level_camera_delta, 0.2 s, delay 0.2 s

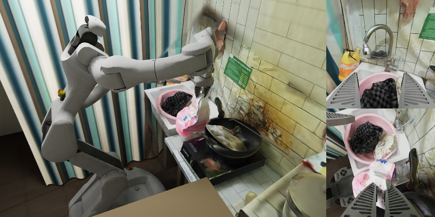R 213 706 1146, -2 97 25, 100 0 5, 20. L 66 715 1401, 71 38 59, 64 0 -77, 119. Base. Camera 1021, 0 56 83, 100 0 0

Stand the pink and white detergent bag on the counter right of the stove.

R489481497501500501480 L500500500500500500500 B500500500
